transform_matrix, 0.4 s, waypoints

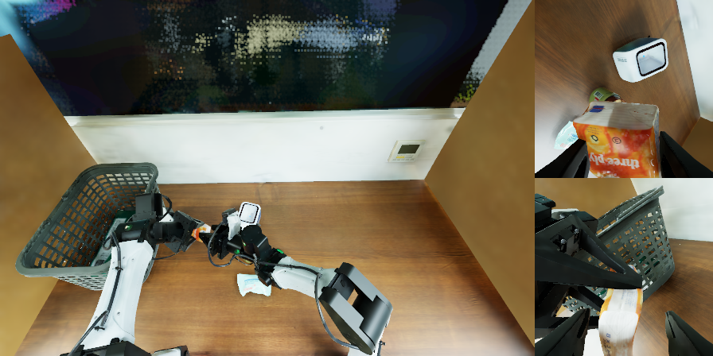R 332 188 251, 45 89 -7, 76 -42 -49, 50. L 339 227 249, 51 -38 -77, 62 -45 64, 50. Camera -48 -7 894, 69 1 -73, 0 -100 -2
right matrix: 0.470 0.760 0.449 0.332 -0.164 -0.424 0.890 0.188 0.867 -0.492 -0.074 0.251; gripper: 0.050
left matrix: 0.591 0.621 0.514 0.339 0.807 -0.450 -0.383 0.227 -0.007 0.641 -0.767 0.249; gripper: 0.050

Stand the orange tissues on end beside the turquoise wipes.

right matrix: 0.465 0.764 0.446 0.328 -0.157 -0.425 0.891 0.193 0.871 -0.485 -0.078 0.248
left matrix: 0.593 0.621 0.512 0.339 0.805 -0.454 -0.382 0.227 -0.006 0.639 -0.769 0.248; gripper: 0.040
